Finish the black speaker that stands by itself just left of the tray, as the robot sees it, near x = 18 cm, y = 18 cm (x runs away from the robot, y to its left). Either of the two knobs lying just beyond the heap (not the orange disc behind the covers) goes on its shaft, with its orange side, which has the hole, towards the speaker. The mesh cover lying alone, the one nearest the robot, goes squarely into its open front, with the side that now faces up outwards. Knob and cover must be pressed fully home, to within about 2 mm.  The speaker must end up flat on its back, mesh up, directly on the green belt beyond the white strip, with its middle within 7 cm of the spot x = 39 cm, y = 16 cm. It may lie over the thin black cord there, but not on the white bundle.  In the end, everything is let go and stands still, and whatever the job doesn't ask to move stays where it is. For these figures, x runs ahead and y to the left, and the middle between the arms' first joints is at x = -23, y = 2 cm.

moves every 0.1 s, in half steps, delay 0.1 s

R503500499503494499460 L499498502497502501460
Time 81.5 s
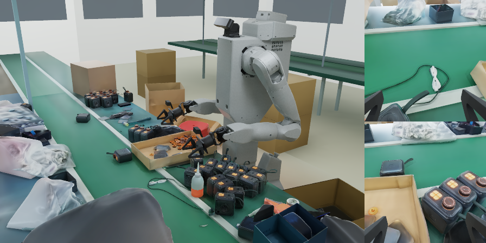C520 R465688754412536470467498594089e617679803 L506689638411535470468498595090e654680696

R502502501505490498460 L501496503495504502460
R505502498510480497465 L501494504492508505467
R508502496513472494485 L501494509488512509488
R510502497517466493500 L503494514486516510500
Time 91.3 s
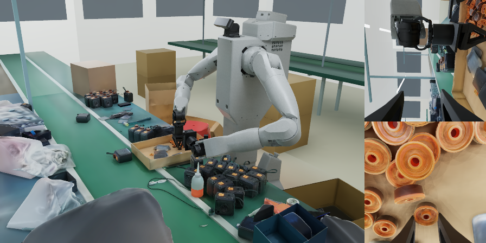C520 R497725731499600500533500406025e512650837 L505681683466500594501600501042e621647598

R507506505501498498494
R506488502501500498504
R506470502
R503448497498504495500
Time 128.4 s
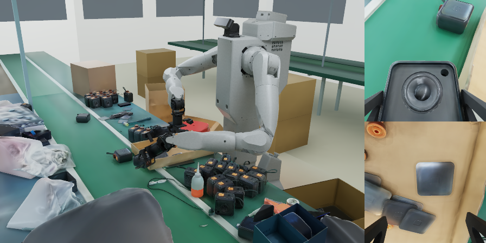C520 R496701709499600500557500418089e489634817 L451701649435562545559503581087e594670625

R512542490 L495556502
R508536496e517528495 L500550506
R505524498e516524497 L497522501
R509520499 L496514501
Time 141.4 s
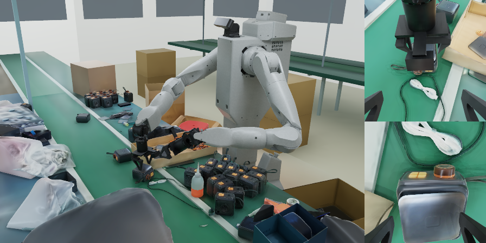C520 R452714649506600504443507418069e493635743 L481684629433559545557502582090e625661612

R493496502500500500485
R493504502500500500492
R494510500
R494506500
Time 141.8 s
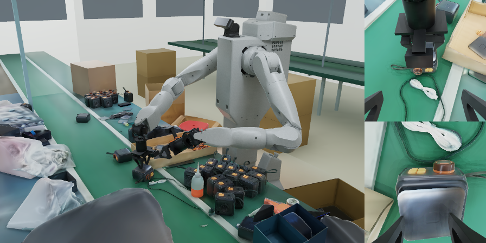C520 R450715650506600504443507418049e493634743 L481684629433559545557502582090e625661612

R501506498
R501508498
R499508497
R499512497
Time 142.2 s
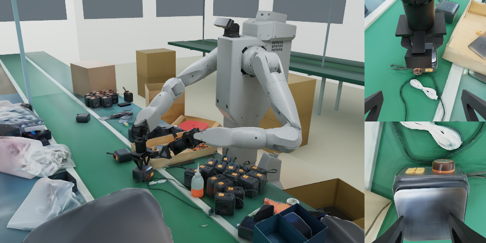C520 R450716650507600504442507419049e493635742 L481684629433559545557502582090e625661612

R501516498
R501518498
R502516501
R503510503
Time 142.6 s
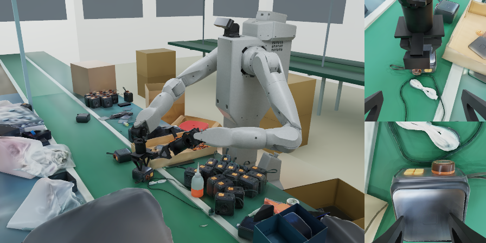C520 R450717649506600503442506419049e494635741 L481684629433559545557502582090e625661612

R503510503
R503510503
R501510503
R501510504
R503510503
R503510503
R502510505
R503510503
R502510505
R503510503
R503510503
R503492503
R502476505
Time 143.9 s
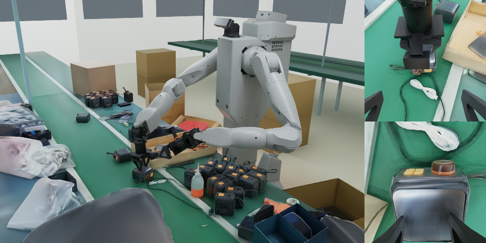C520 R450717649506600503443506418049e494635741 L481684629433559545557502582090e625661612

R503462503500500500540
R492452504500502500540
R486434503499502502527
R485422501499502502508
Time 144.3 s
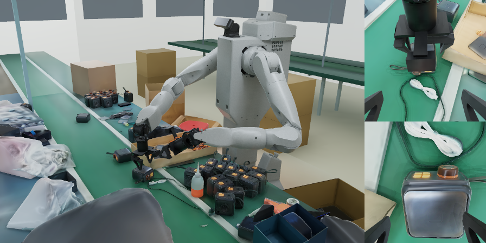C520 R452713650507600504443507418085e492634744 L481684629433559545557502582090e625661612

R487424500
R485434499
R489460502
R490480503
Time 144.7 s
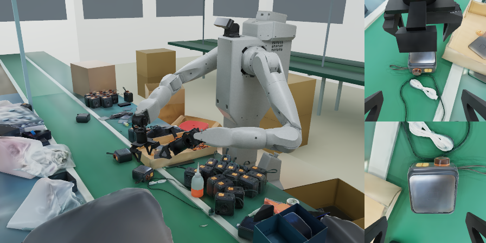C520 R451701649506600504443507418089e488630746 L481684629433559545557502582090e625661612

R492490504
R495492502
R495492502
R497494501
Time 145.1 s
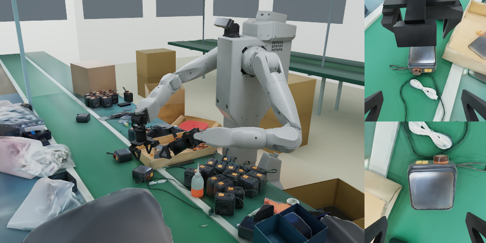C520 R451700650506600504443507418089e488629747 L481684629433559545557502582090e625661612

R497496501
R496496499
R498496499
hold
hold
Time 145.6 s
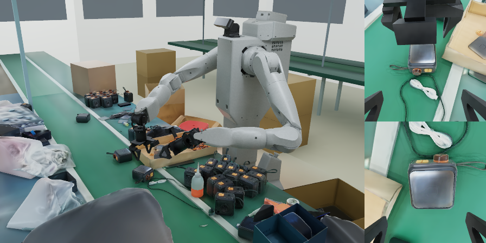C520 R451700650506600504443507418089e488629747 L481684629433559545557502582090e625661612

hold
hold
hold
hold
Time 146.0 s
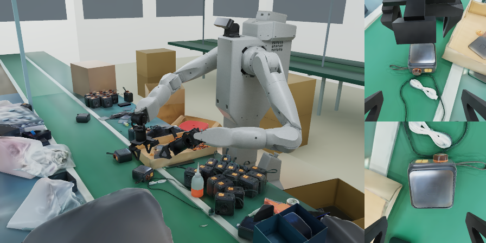C520 R451700650506600504443507418089e488629747 L481684629433559545557502582090e625661612

hold
hold
hold
hold
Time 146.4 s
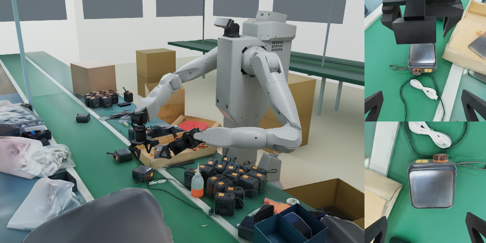C520 R451700650506600504443507418089e488629747 L481684629433559545557502582090e625661612

hold
hold
hold
hold
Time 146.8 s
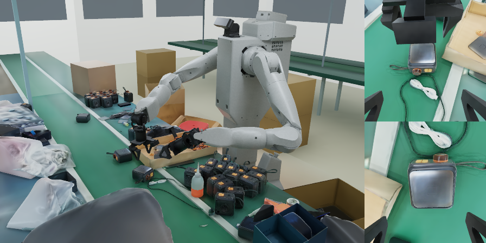C520 R451700650506600504443507418089e488629747 L481684629433559545557502582090e625661612

done
